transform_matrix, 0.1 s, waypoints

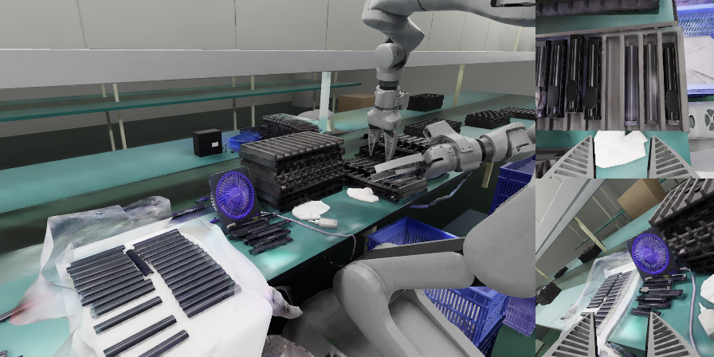R 325 54 201, 62 75 -24, 47 -60 -65, 54. L 482 -211 162, 12 -22 -97, -99 6 -13, 56. Camera -94 782 490, 71 -60 -36, -64 -77 0
right matrix: 0.633 0.467 0.618 0.325 -0.289 -0.598 0.748 0.054 0.719 -0.651 -0.244 0.201; gripper: 0.054
left matrix: -0.083 -0.990 0.116 0.482 -0.974 0.056 -0.221 -0.211 0.213 -0.132 -0.968 0.162; gripper: 0.056

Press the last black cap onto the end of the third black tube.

right matrix: 0.634 0.467 0.616 0.324 -0.286 -0.599 0.748 0.055 0.718 -0.650 -0.246 0.201; gripper: 0.055
left matrix: -0.083 -0.989 0.124 0.487 -0.975 0.054 -0.216 -0.203 0.207 -0.139 -0.968 0.170; gripper: 0.060
